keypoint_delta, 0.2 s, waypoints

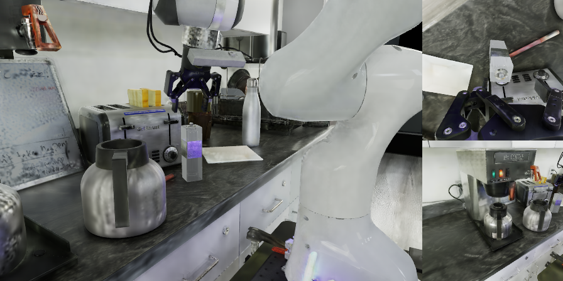R -57 116 832, -17 96 22, -88 -4 -47, 80. Camera 313, 0 23 97, 100 0 0

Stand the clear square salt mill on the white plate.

R504502497510497498515507507
